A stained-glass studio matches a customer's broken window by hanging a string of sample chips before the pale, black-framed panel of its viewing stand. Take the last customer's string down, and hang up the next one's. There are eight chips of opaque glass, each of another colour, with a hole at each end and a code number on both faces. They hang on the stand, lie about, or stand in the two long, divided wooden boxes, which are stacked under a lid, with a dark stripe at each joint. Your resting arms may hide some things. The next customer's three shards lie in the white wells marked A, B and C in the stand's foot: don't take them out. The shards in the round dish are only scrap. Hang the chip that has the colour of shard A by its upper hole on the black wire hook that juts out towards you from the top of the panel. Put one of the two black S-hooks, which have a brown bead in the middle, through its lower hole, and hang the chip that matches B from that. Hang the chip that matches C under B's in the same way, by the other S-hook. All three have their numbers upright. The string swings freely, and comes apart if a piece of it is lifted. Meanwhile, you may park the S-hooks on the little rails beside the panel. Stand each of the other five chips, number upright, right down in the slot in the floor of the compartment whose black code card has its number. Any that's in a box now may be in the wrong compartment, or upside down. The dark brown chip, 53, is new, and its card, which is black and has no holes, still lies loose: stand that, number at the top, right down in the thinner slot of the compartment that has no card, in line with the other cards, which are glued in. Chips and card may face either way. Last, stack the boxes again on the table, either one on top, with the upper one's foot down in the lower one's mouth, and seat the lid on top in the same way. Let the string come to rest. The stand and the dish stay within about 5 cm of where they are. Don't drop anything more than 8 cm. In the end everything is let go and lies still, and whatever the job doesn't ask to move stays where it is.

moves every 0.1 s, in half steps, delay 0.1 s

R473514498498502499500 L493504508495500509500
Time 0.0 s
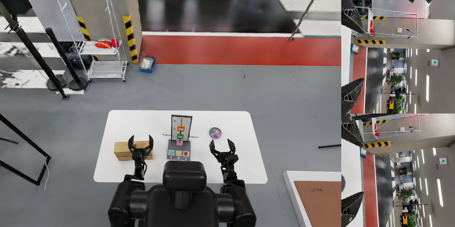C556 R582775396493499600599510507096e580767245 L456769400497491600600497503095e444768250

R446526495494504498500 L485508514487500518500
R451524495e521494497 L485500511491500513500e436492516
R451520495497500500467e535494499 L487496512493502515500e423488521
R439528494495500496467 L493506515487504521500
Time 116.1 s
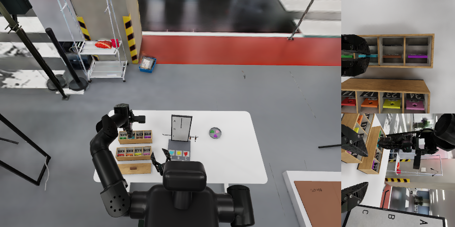C556 R480791378463517591593500538060e584773284 L430811411501599488505488401005e423698348

L499456507
L497452503
L497450500
L500434494
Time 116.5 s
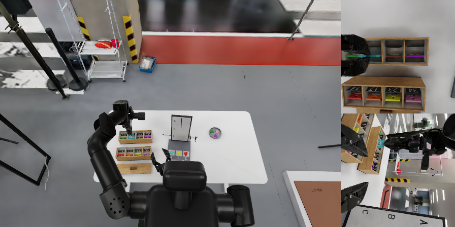C556 R480791378463517591593500538060e584773284 L430802412501599488505488401005e422692347

L504420490
L530442481503494500496
L552470471504488501496
L565486459504490501496
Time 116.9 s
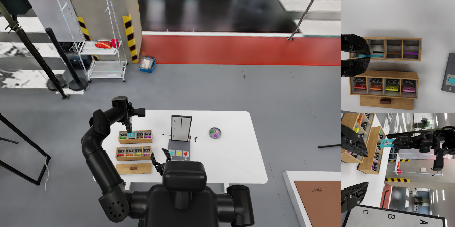C556 R480791378463517591593500538060e584773284 L437792407501599490511490401005e420682344

L542490476
L542490476503494500496
L549492471504488501496
L567488463503490500496
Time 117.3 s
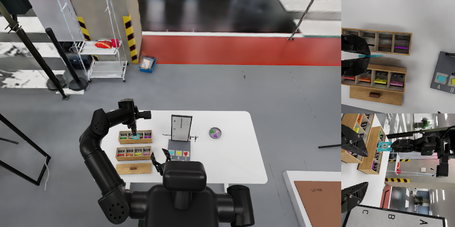C556 R480791378463517591593500538060e584773284 L446790401501600493518493402005e420678343

L547490477
L544492477503494500496
L552492471504490501496
L567488463504490501496
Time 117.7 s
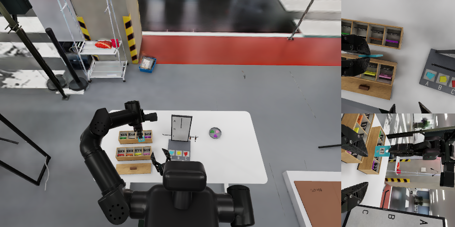C556 R480791378463517591593500538060e584773284 L455789396501600494524494403005e422676343

L545490478504494501496
L544492477503494500496
L549492474504490501496
L556492469503494500496
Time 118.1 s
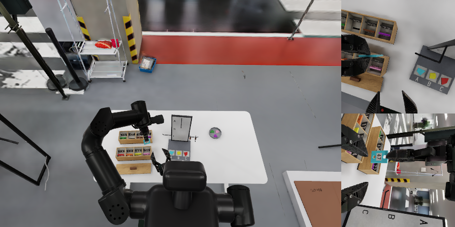C556 R480791378463517591593500538060e584773284 L466787390501600498531497405005e425675344

L547494477502496501496
L534496482502494501496
L529496485
L520496489503496500496
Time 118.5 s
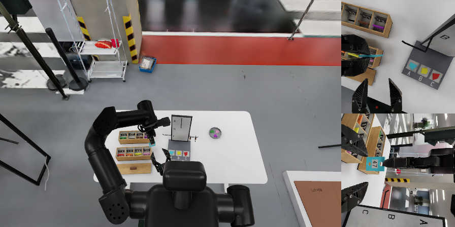C556 R480791378463517591593500538060e584773284 L472786387500600498534498406005e428675346

L518498489
L515498492500498500496
L514498493
L512498495502496501496
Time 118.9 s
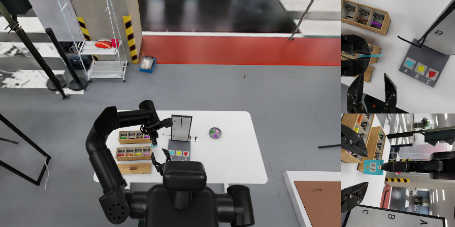C556 R480791378463517591593500538060e584773284 L476786385500600499536499407005e429675346

L511500494
L510500495
L504500498
hold
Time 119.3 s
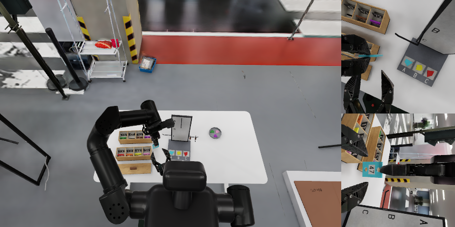C556 R480791378463517591593500538060e584773284 L478785384500600500537500407005e430675347

hold
hold
R489506525503500505500
R479514548506502508500
R481514555505502504500
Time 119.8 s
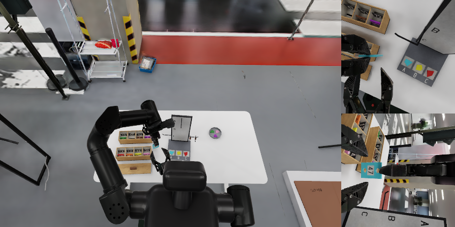C556 R478792382462514592593502538060e582773286 L478786384500600500537500407005e430675347

R483508547
R492500527502500501460
R496498510502500501460
R499502502500500500460
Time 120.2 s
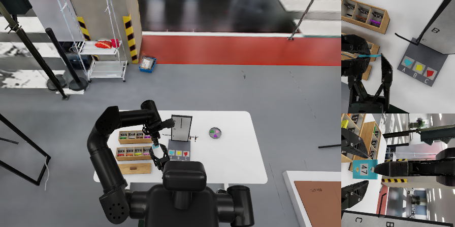C556 R476793388463513592593502538044e578773289 L478786384500600500537500407005e430675347

R499500502500500500460
R500500500500500500460
R500500500500500500460
hold
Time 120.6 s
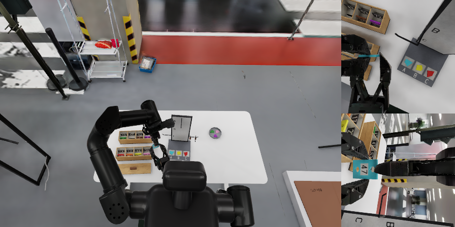C556 R476793388463513592593502538044e577773289 L478786384500600500537500407005e430675347

hold
L500500500500500500516
L501500498500500500516
L501500498500500500514
L500500500500500500506
hold
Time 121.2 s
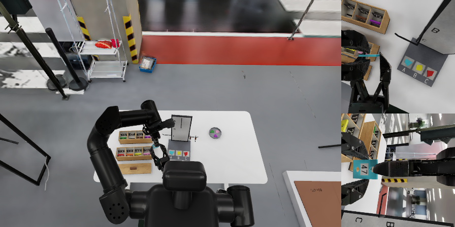C556 R476793388463513592593502537044e577773289 L478786384500600500537500407019e430675347

hold
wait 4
L500486500
L500472500
R520480501500508500490e517496514 L484472491501504498513
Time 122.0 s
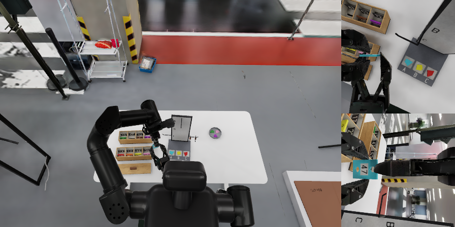C556 R476793388463513592593502537044e578773289 L478783384500600500537500407019e429674346

R541462504500514500490e525494514 L466480478501506498513
R547448507501514498490 L452504466500508500510
R549452505498514499490 L446524461500512500500
R549452505499514502490 L443536456497512500500
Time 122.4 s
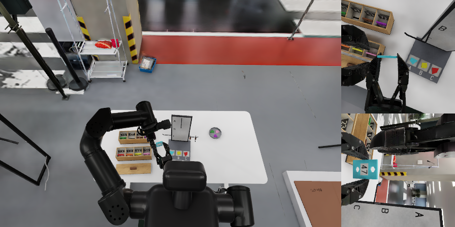C556 R486784389474514595596502527044e582772290 L468784378500600501530501405031e420673341

R531470504499510502490 L464524468497506500500
R533470505500510500490 L467526471500506500500
R544464504498514499490 L457534470500510500500
R551454505498516499490 L446542458497510500500
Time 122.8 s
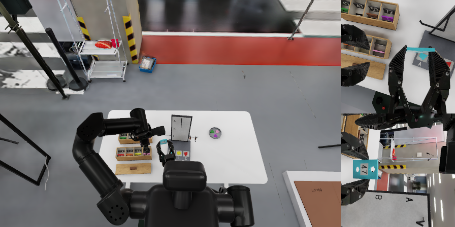C556 R494777390482515597598501518044e584772290 L460790373500600501524501403032e412676337

R531470504500510500490e512496511 L465528470497506500500
R531470504500510500490e512496513 L470532471497508500500
R541462504498512499490 L463542473500510500500
R547450507500514500490 L452552461498510499500
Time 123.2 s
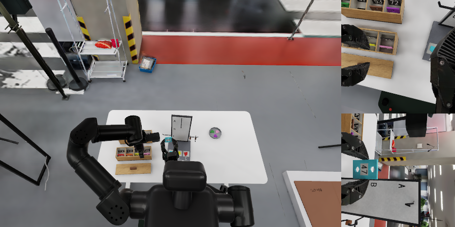C556 R502770390491516598600501510044e585771291 L452797368500600501517501401032e406680332

R534466506502510501490 L468536470497506500500
R533468505500510500490 L469536468497506500500
R540466503498514499490 L467542474500510500500
R540460506500514500490 L462548464497508500500
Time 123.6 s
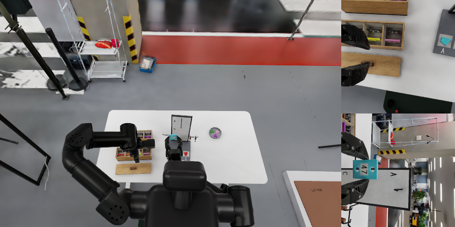C556 R509763391499516599600500501044e585771291 L446805364500600501511501401032e401683328

R531468504499510502490 L470540471497506500500
R519482503 L483522480
R514484502500504500490 L485518484
R516486500500506500490 L485518487500504500500
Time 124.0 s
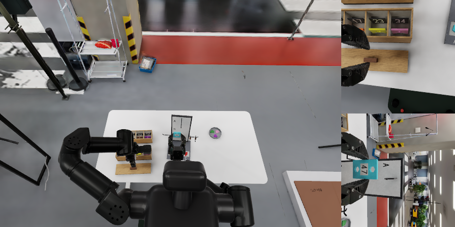C556 R513760391503517598600500497044e585771291 L442809361500600501508501400032e398685326

R517484502 L483520486
R514488502500504500490 L488518487497502500500
R513490501e489504491 L489514491
R510492501500504500490e488504489 L489512491500502500500
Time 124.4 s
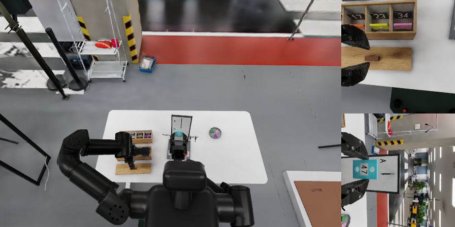C556 R516757392506517598600500494044e584772291 L439813359500600500506500400032e397687325

R510492501 L489512491
R510492501498504499490 L491512489498502499500
R510492501 L492510493
R504494501 L493506496
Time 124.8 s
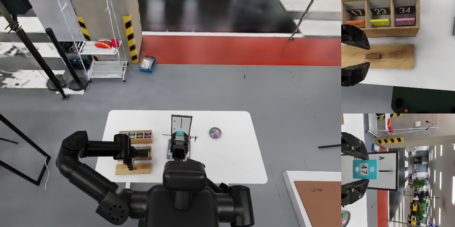C556 R517756392508517598600500492044e583772290 L438815357500600500504500400032e396687324

R503496500 L496502499
hold
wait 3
R502492510 L500524500
R505484518 L497548500
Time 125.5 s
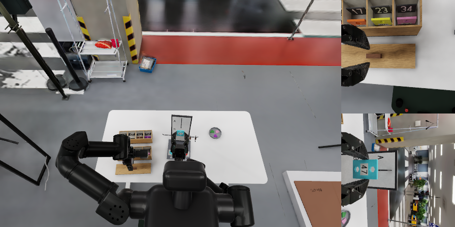C556 R518755393508518598600499492044e582772291 L438818358500600501505501400032e397689325

R507484522 L497560495
R503492521 L497560495
R500500518 L498538496499500502469
R501502517 L500514497499500502469
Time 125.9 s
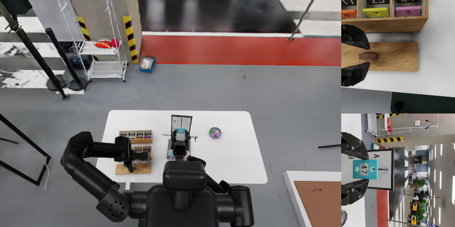C556 R519754396508517598600499492044e582772293 L437827357500600500505500400024e398693328

R501506514 L503502500500500500477
R501508514 L502500501500500500487
R501510514 L502470501500500500487
R502508513 L500440503500500500487
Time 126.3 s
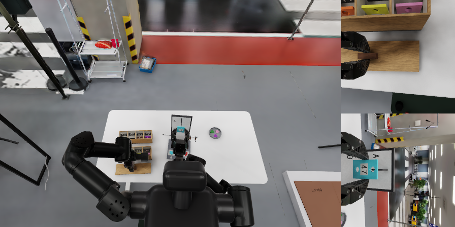C556 R518755398508518598600500492044e582771294 L437825357499600499505499400014e398693328

R503506508 L502452507
R502504507 L499452513
R502502510 L495440512
R502502510 L497424521500502500490
